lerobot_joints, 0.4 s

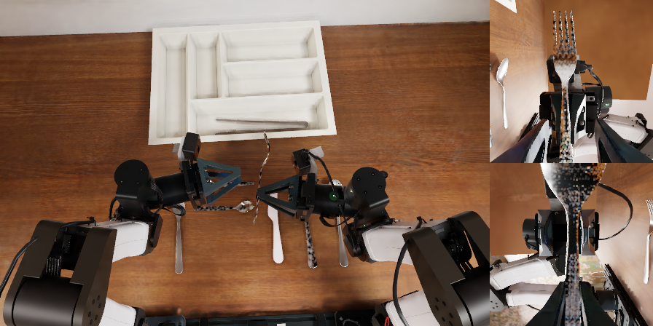R joints 18 93 18 72 -65 87, 240 -11 174, 13 99 -2, -3 -1 -100, 12. L joints -11 93 22 69 69 -86, 275 41 180, 19 -98 -1, 1 -1 100, 37. Camera 18 28 898, 37 -1 -93, -3 -100 0
{"right_j1.pos": 17.7, "right_j2.pos": 92.6, "right_j3.pos": 17.5, "right_j4.pos": 71.9, "right_j5.pos": -64.8, "right_j6.pos": 87.5, "right_grip.pos": 13, "left_j1.pos": -10.7, "left_j2.pos": 93.1, "left_j3.pos": 22.1, "left_j4.pos": 69.3, "left_j5.pos": 69.0, "left_j6.pos": -86.3, "left_grip.pos": 40}

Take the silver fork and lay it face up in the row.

{"right_j1.pos": 17.8, "right_j2.pos": 91.9, "right_j3.pos": 17.9, "right_j4.pos": 71.5, "right_j5.pos": -63.8, "right_j6.pos": 87.3, "right_grip.pos": 0, "left_j1.pos": -10.7, "left_j2.pos": 93.1, "left_j3.pos": 22.0, "left_j4.pos": 69.3, "left_j5.pos": 69.0, "left_j6.pos": -86.3, "left_grip.pos": 39}
